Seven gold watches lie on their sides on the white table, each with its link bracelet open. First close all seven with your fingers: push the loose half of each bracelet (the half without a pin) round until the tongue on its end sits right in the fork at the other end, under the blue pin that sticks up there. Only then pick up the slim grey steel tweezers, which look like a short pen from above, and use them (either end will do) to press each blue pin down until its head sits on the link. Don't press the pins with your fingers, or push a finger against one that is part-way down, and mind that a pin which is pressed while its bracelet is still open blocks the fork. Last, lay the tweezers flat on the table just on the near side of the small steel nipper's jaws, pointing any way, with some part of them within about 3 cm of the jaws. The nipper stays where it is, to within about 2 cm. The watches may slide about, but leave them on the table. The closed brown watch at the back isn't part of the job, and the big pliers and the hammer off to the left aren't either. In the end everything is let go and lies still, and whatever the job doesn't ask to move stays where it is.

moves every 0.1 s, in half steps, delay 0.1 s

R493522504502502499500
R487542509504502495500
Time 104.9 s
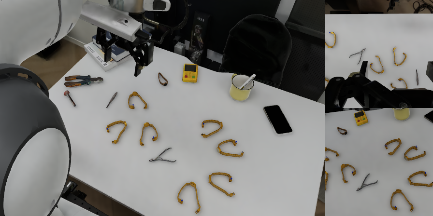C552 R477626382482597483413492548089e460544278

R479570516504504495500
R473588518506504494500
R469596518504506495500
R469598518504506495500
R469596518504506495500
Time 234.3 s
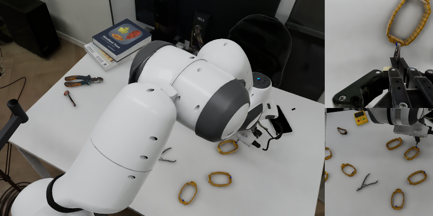C552 R581728397510599508430501571010e514586332

R499500506
hold
hold
hold
hold
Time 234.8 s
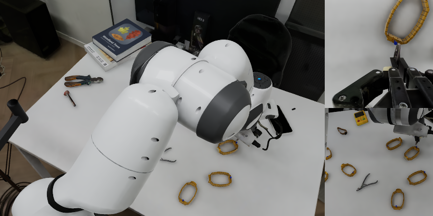C552 R581728398509599509429500571010e515586331

hold
R501508497
R499516496
R499518496
R501518497
R502514499
R501510502
R501508502
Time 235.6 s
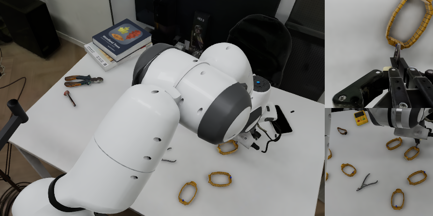C552 R581731397509599509429500571010e516588332

R501510502
R501512502
R501514502
R501514502
R501514502
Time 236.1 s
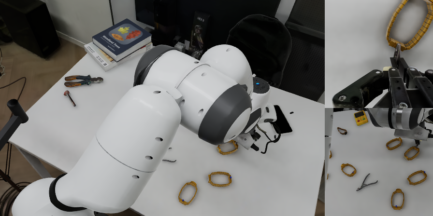C552 R581733397509599509429500571010e516589332

R501510502
R501506502
hold
hold
R500502500
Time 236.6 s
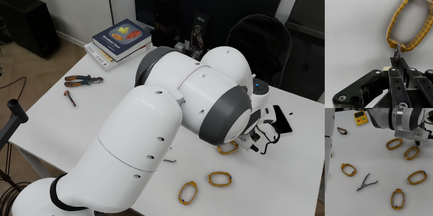C552 R581734397509599509429500571010e516590333

R500504500
R500504500
R500504500
R500504500
R500504500
R500504500
R500504500
R500504500
R500504500
R500484500
R500462500
R493440478500502500491
R485418455500506500491
R474420424500508500491
R463430400498510501491
R455444393498508501491
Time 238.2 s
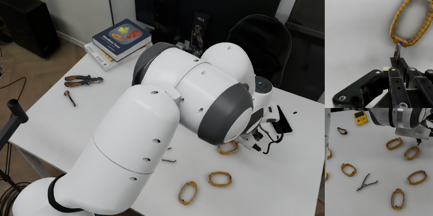C552 R582729394511599510431500572010e516586330

R452456388498508501491
R451464386498508501491
R452466395498508501491
R453470399500508500491
R456470409500506500491
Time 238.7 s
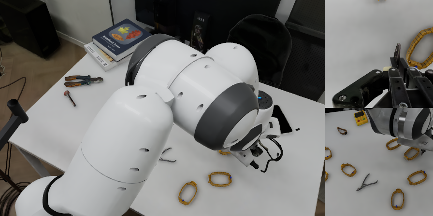C552 R578727377511599510435500576010e514577324

R459472419500506500491
R466472441
R469474453500504500491
R472478461500504500491
R473480463500506500491
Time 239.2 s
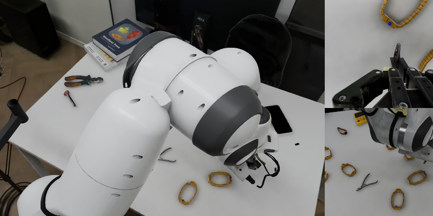C552 R574727367512599509438500578010e514574320

R476482463
R480478470
R482480473
R483482478
R483486478
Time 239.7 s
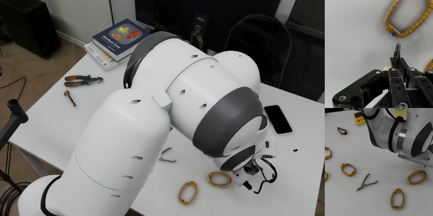C552 R573729363512599509440500580010e514573319

R483490478
R485488481
R486486486
R488486489
R489484491
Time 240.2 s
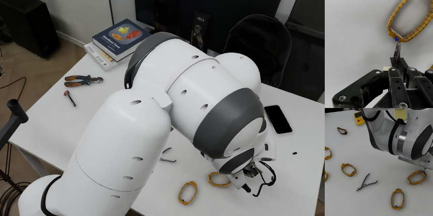C552 R572729361512599509440500580010e515573319

R489484491
R489484491
R489484491
R490484492
R492484496
R496488498
R497494499
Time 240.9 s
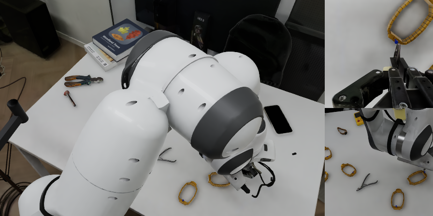C552 R571728360512599509440500580010e514572318

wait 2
R500504500
R501504502
R501504502
R501504502
R501504502
R501504502
R501504502
R503504501
R504504502
R504504502
R504504502
R504504502
R503504501
R503504501
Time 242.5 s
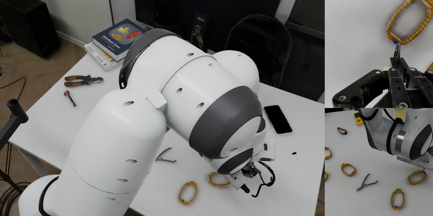C552 R570727360512599509440500580010e513571318

hold
hold
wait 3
R499506498
R499516496
R499520496
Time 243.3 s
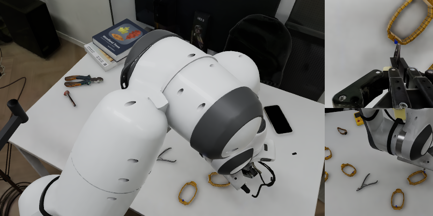C552 R571728360512599509440500580010e514572318

R502520499
R502518503
R503514505
R503512505
R503510505
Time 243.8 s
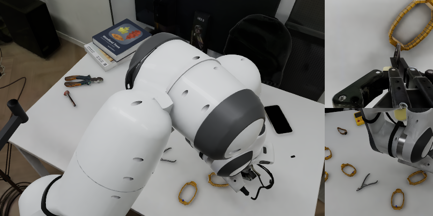C552 R570731359511599508440500580010e515574319

R503510505
R503512505
R503514505
R503514505
R503514505
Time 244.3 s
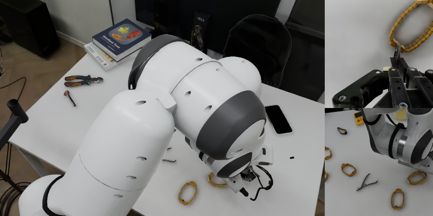C552 R570733359511599508440500580010e516575320

R503514505
R503510505
R503506505
R503504505
R503502505
